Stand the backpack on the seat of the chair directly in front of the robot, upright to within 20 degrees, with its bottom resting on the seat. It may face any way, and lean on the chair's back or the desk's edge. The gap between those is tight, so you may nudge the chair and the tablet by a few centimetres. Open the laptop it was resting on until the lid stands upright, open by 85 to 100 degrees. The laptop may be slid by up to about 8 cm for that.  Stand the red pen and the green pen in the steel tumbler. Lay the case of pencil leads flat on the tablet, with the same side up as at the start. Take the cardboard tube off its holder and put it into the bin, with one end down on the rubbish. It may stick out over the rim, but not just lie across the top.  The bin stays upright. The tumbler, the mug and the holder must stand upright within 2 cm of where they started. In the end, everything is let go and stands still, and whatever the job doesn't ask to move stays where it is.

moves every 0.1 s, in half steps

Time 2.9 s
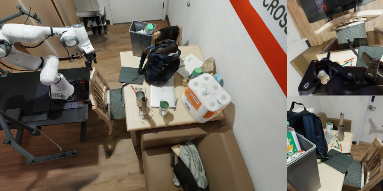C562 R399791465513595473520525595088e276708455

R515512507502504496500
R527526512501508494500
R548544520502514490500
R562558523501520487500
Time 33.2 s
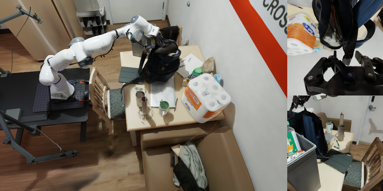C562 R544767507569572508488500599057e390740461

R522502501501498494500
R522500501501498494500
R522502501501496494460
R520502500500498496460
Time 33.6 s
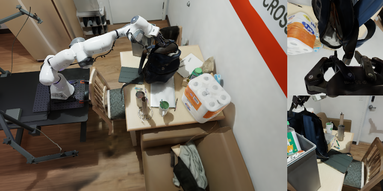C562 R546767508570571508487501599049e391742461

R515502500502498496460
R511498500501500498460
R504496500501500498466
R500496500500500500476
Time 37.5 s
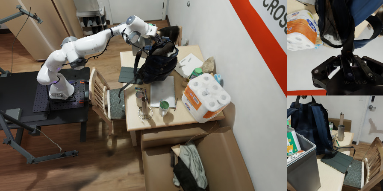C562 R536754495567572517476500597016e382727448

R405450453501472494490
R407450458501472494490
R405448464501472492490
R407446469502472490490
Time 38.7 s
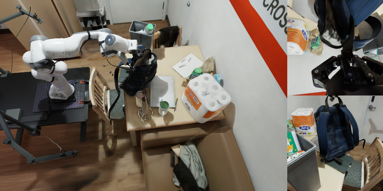C562 R494759476553575539443498582016e344704427

R437404478508476482490
R442394483511476481490
R442380483516474479490
R440370482520472476490
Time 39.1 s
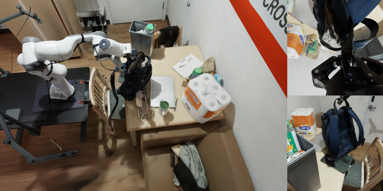C562 R481764471547578541436499577016e335703423

R444366479520472476490
R467360485519478473490
R492356494519484473490
R510356502519490473490
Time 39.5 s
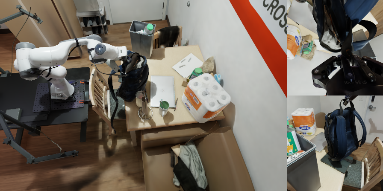C562 R472764468544577546430497572016e328706415

R519358506516492474490
R524358506516494474490
R526360505514494473490
R499368487515492476490
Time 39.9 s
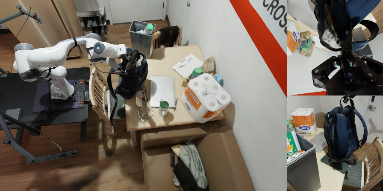C562 R472758471545575549428499569016e327707413

R469392466515488481490
R450426451513488486490
R432456441509486491490
R422474440508486493490
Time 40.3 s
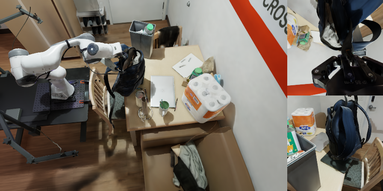C562 R465751466545571554423500564016e320711405

R427478454508486493490
R424476459510486492490
R421472462510484492490
R429470468512486492490
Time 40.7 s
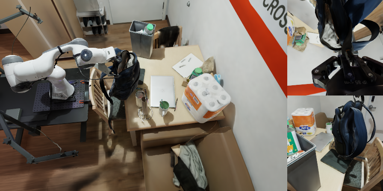C562 R453752460541571557418500558016e310717399

R424472464512486492490
R421474462512484492490
R437474469512486492490
R435476464512486492490
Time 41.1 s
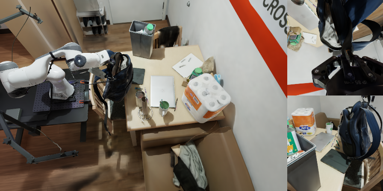C562 R442753455536571561414500551016e301723393

R433476463512484492490
R430478460512482492490
R433478459512482492490
R451476467512486492490
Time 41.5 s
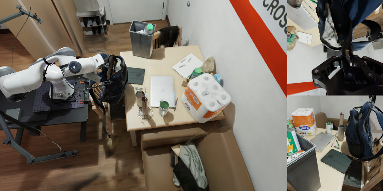C562 R431753448531570565410500543016e294730390

R461476474512488492490
R469478482511488494490
R474482484511490496490
R481484485511492496490
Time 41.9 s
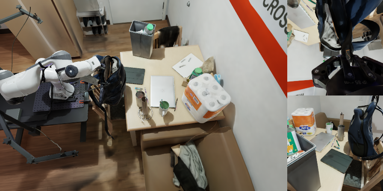C562 R425753445528569567407501537016e291735388

R485484484511494496490
R492484488510496498490
R492484488510496498490
R492486488512496499490
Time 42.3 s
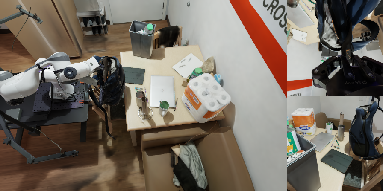C562 R422753444526568568406501535016e289737387

R491486487512496499490
R490486484512496499490
R495484487512496499490
R500484489509498500490
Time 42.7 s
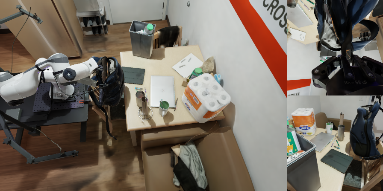C562 R420753443525568569406501533016e288739387

R503484493509498500490
R507484494509500500490
R507482494509500500490
R507482494511500500490
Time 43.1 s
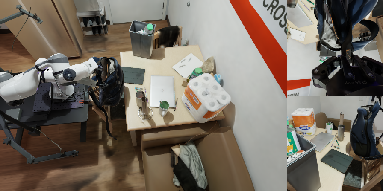C562 R420754442525568569406501533016e288739387

R506482496509500500490
R505482498509500500490
R504484506509498500490
R502486510506498501490
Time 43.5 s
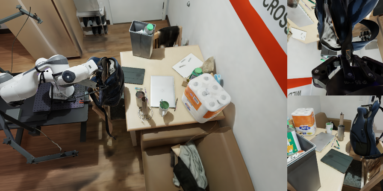C562 R421752441526566570406501534016e288740386

R501492512
R502496510
R500500504
hold
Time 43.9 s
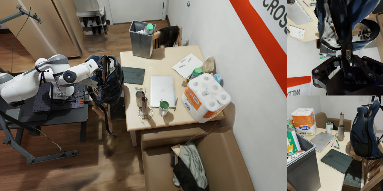C562 R421751442525565572405500532016e289740386

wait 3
R493506497
R485510495497504501490
R467520491497508501490
R450530489495510502490
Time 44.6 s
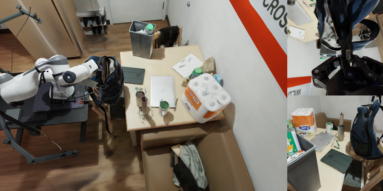C562 R420752441525565572406500533016e288740386

R435538488495514502490
R425542490493516501490
R433544494493514501490
R442546498491512500490
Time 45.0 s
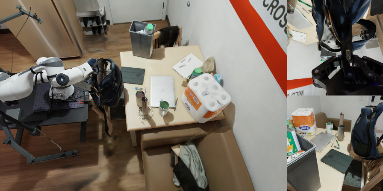C562 R412756439528566570407499538016e278743390

R460546502491510500490
R475548506493506501490
R486550507493506501490e481542494
R493552506494506499490e485544489
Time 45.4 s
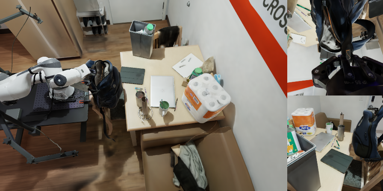C562 R408761439528567569408499539016e274746391

R498556504495506498490
R501558503497504497490
R500558504497504497490
R500558504495504498490
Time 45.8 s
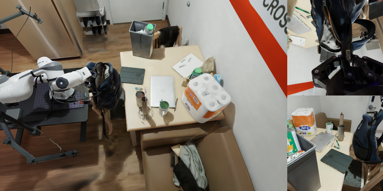C562 R408768439528567569408497539016e273750390

R502558505494504495490
R503556503494504495490e486530498
R502546501494504495490e486530498
R500542500494504495490
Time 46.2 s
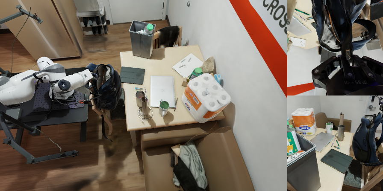C562 R409773439528566569409497540016e273752389

R498540504494502495490
R499540506491502496490
R499542508491500496490
R496538509491500496490
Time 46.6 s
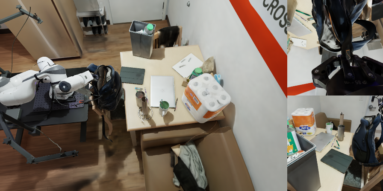C562 R410775438529566569409497541016e273753389

R496538509491500496490
R495540511491498496490
R495538511491498496490
R495534511491498496490
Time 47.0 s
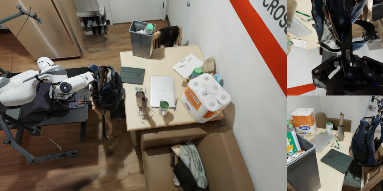C562 R410777438529566569409497542016e273753389

R495528511491498496490
R493524510491498496490
R493522510491498496490
R493522510491498496490
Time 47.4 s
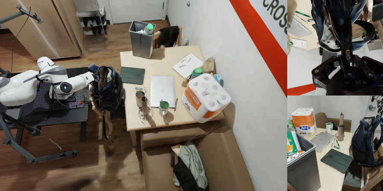C562 R411778439529566569409497542016e273754389

R493520510491498496490
R491516505493498497490
R493510501
R492506499
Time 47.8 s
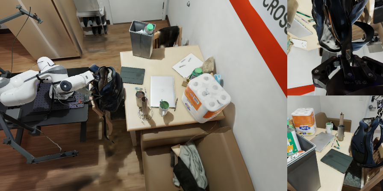C562 R410780440530568567409500541016e272754389

R494506499
R496504500
hold
hold
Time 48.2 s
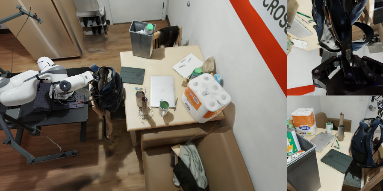C562 R410781440531568567409501541016e271755389

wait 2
R502506501
R504512500
R506528501
R510544502499498502490
R516558503499496502490
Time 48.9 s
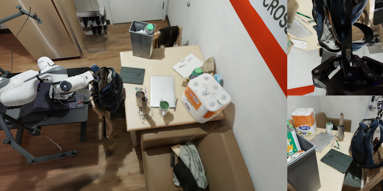C562 R410783440530568567409501541016e271755389

R519568506499494502490
R523570508497494503490
R529570509497494503490
R533568509495494502490e546484475
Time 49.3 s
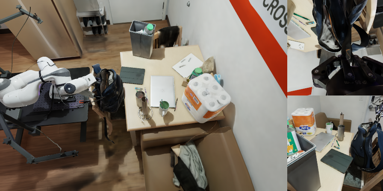C562 R411790441528568567407501538016e273756387

R534568507494492504490
R531578510493490506490
R529590513492488507490
R529602519490486507490
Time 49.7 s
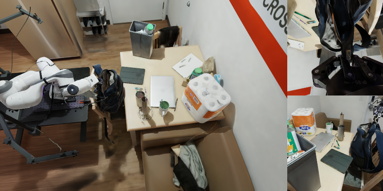C562 R414794441527568568406502535015e278756384

R526610525490484508490
R530594520490484507490
R532568517492486503490
R534554513493482501490
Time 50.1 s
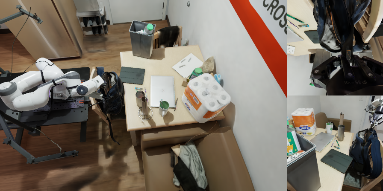C562 R415809446517572567403500525015e287754381

R532550512493480501490
R531550514493474501490
R528552515493472501490
R523552517493468501490
